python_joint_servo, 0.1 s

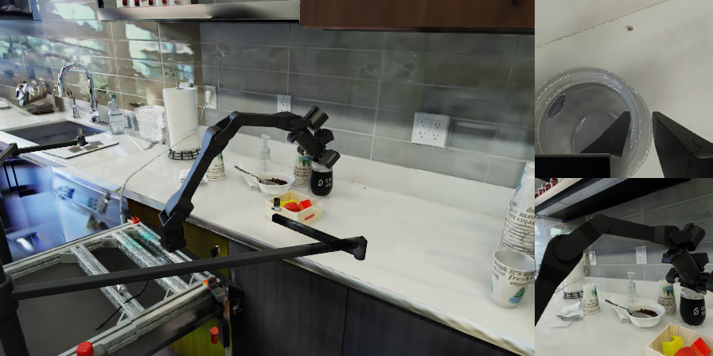R joints -19 123 114 -39 -3 -3, 549 -175 135, 66 -16 -74, -24 -97 -1, 12. Camera -508 -985 616, 63 68 -38, 73 -68 0
arm.servo_j([-0.325, 2.141, 1.993, -0.680, -0.059, -0.054])
arm.gripper.move(0.012)

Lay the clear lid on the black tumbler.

arm.servo_j([-0.325, 2.140, 1.990, -0.678, -0.059, -0.054])
arm.gripper.move(0.026)
